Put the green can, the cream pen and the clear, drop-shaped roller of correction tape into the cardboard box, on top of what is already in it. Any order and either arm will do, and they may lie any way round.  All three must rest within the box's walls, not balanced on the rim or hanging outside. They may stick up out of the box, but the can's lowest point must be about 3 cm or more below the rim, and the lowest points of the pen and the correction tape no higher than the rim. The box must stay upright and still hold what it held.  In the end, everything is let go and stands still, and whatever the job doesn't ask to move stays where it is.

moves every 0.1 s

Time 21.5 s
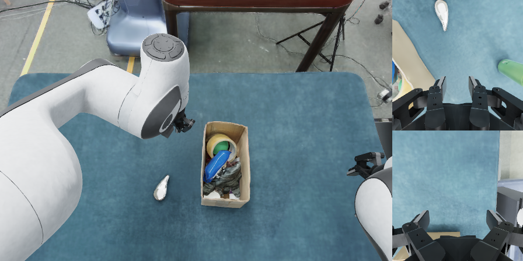C567 R591647270501600500496500400085e555554160 L483666322496600502414495550036e440557220

L483503526497500495540
L482505528497500495537
L481506530497499495524
L477506533497499495512
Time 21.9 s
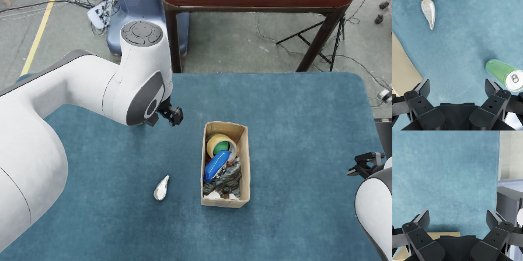C567 R591647270501600500496500400085e555554160 L472665329495600502412495548085e438558223

L483506528497500495500
L480507530497500495500
L479507532497500495500
L475507535498499495500
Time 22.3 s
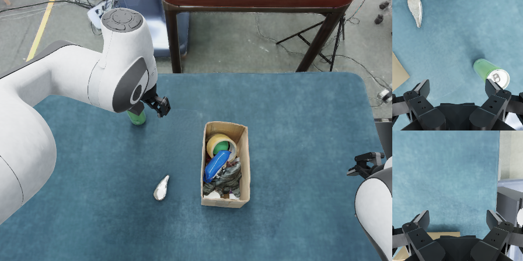C567 R591647270501600500496500400085e555554160 L463665336495600501411495546085e436560227

L482507530498500495500
L480510531498500495500
L480512531498500495500
L479513532498499495500
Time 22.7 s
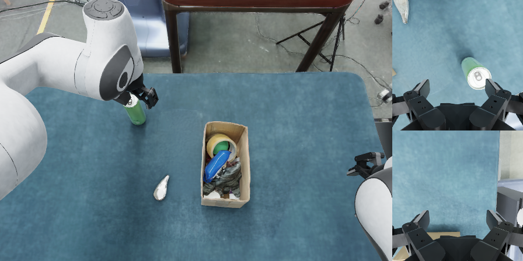C567 R591647270501600500496500400085e555554160 L454666342495600501410495544085e434562231

L484512527498500495500
L487515525498500495500
L492516522498500495500e489517524
L494517520498501495500e488516522
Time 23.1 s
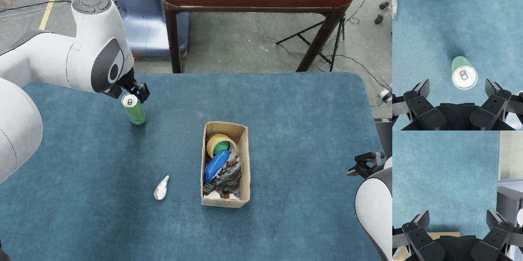C567 R591647270501600500496500400085e555554160 L448668347496600501409496541085e432565235

L495516518498501495500
L494514517499501496500
L497511514499502497500
L500512512500503497500
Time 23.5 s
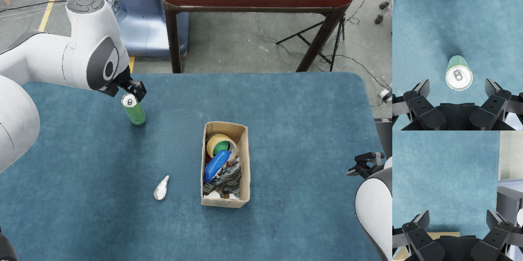C567 R591647270501600500496500400085e555554160 L446671349498600500408498540085e430567238

L502513511500503497500
L502515510500503497500
L502516511500503497500
L502515512500503497500
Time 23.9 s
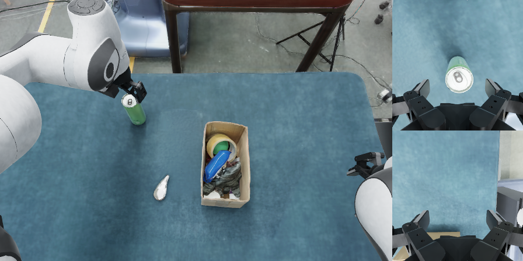C567 R591647270501600500496500400085e555554160 L446672349498600499408498540085e430567238

L502512512501503497500e490511513
L502510513501503497500e490510512
L502508513501502497500
L502507512501501497500
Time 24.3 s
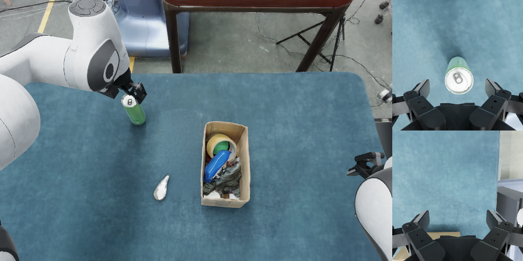C567 R591647270501600500496500400085e555554160 L445674349498600498409499541085e429568240

L503507512501501497500
L503507510
L502506508
L501504505
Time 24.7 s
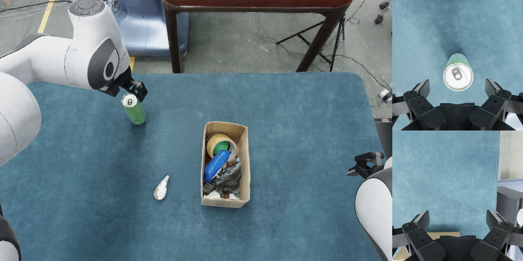C567 R591647270501600500496500400085e555554160 L446676352500600499409501541085e428570242

L500501502
hold
L500497499
L500497498
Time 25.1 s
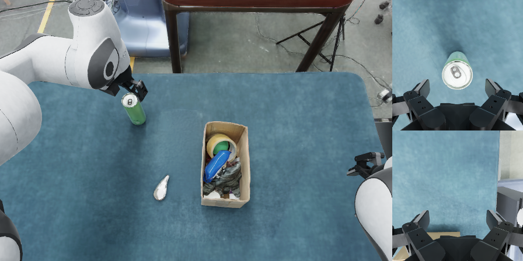C567 R591647270501600500496500400085e555554160 L446676353501600499409501542085e427571242

L500498497
L499498497
L499499497
L499499497
L499499497
L499499497
L499510498
L499522498
L499533499
L499542500
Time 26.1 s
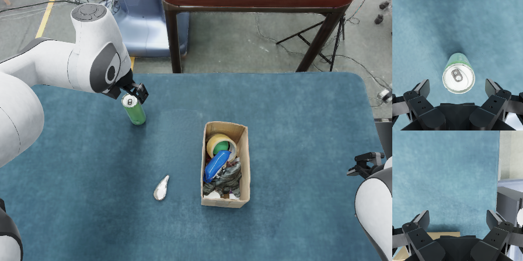C567 R591647270501600500496500400085e555554160 L446680352501600499409501542085e427571243

L498541502
L498538504
L498527504
L499517505
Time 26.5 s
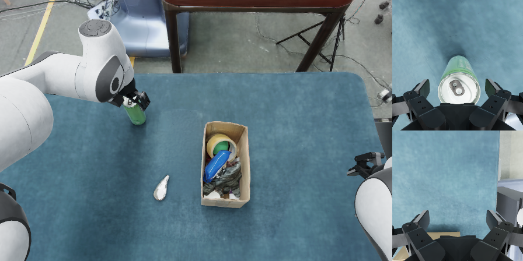C567 R591647270501600500496500400085e555554160 L446689351501600499410502543085e427574246

L499510504501498501460
L499506504501498501460e496504504
L499505504501498501460e496504504
L500505504501498501460
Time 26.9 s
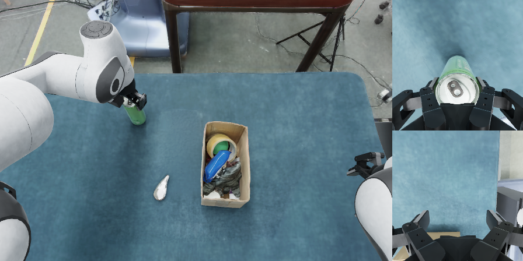C567 R591647270501600500496500400085e555554160 L446689352500600499410500543054e426575246

L501506503500498500460
L501506503500498500460
L501506503500498500460
L501506503
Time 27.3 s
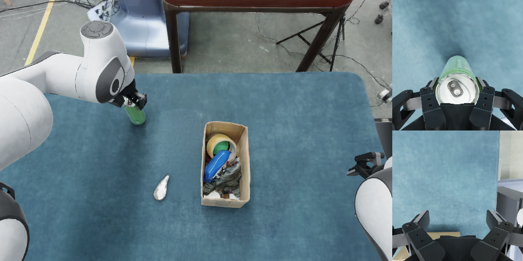C567 R591647270501600500496500400085e555554160 L446689352500600500409500542054e426575246

L501506503
L501506503
L501506503
L504491500
L507476497
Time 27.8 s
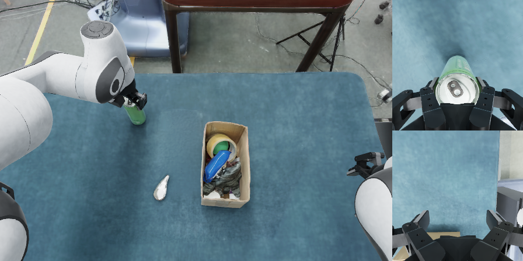C567 R591647270501600500496500400085e555554160 L446689352500600500409500541054e426574246

L520461485
L532446472
L541435458
L530442459
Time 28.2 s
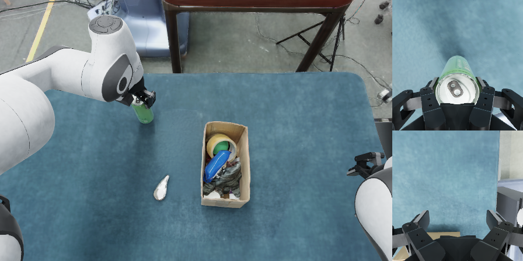C567 R591647270501600500496500400085e555554160 L454684350501600501409501542054e427572244

L531443451
L528451451
L529455451
L530457451
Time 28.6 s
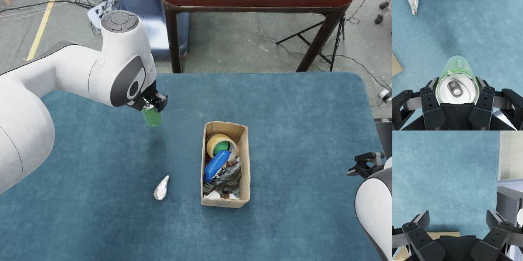C567 R591647270501600500496500400085e555554160 L465672340499600501409499542054e431564234

L523464459
L522464459
L523464458
L526462456
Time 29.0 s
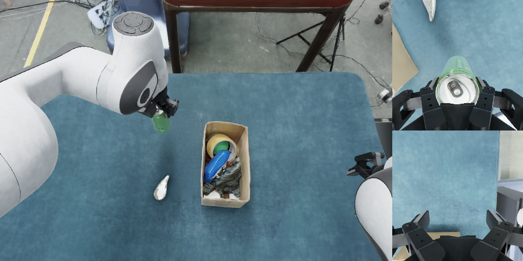C567 R591647270501600500496500400085e555554160 L472667334499600501409499542054e433561228

L522465460
L524464459
L525464458
L527463455
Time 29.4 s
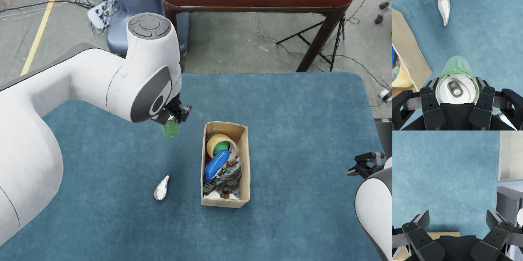C567 R591647270501600500496500400085e555554160 L482660326499600501409499542054e436557222

L522467460
L523466458
L524466457
L527464454
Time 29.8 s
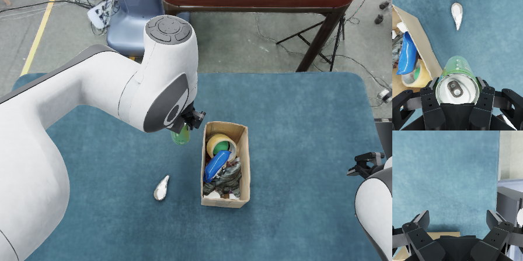C567 R591647270501600500496500400085e555554160 L489656319499600501409499542054e438555217

L521468460
L522468458
L523468457
L526467454
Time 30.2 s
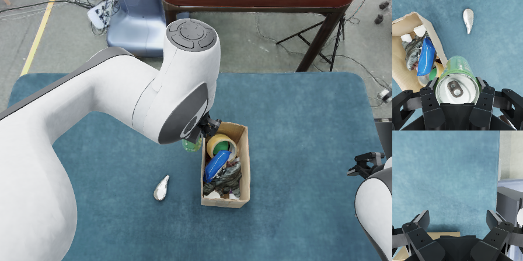C567 R591647270501600500496500400085e555554160 L499650311499600501409499542054e440554212

L521470459
L523470458
L524471456
L527471454
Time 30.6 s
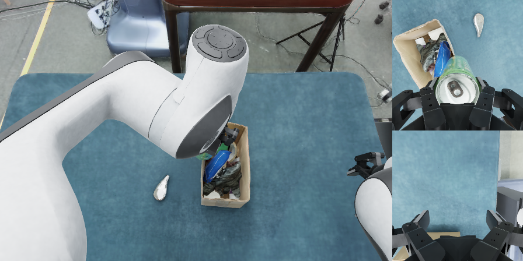C567 R591647270501600500496500400085e555554160 L507645304499600501409499542054e441553207

L521473459
L523474457
L524475457
L525476456
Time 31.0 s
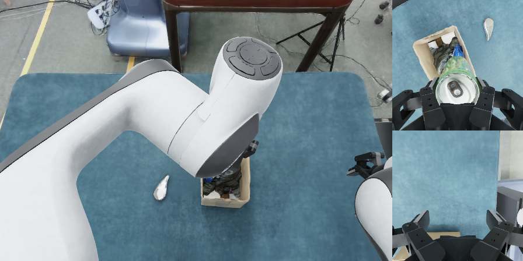C567 R591647270501600500496500400085e555554160 L516642296499600501409499542054e442552204

L520478461
L517482464
L514486468
L511489471
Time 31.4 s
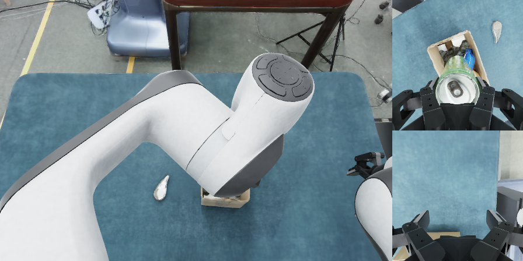C567 R591647270501600500496500400085e555554160 L523641289499600502409498542054e443552202

L510490473
L508492474
L504491478
L502494481
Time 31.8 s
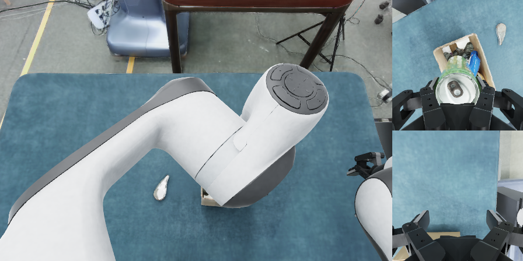C567 R591647270501600500496500400085e555554160 L526642286499600501409498542054e444552202

L501496484
L501498484
L502499485
L503499486
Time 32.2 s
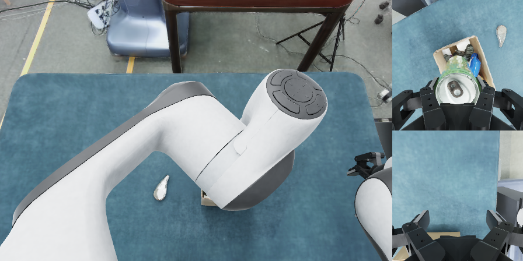C567 R591647270501600500496500400085e555554160 L525643285498600501409498542054e444552202

L504497487
L504495488
L504493489
L503492489
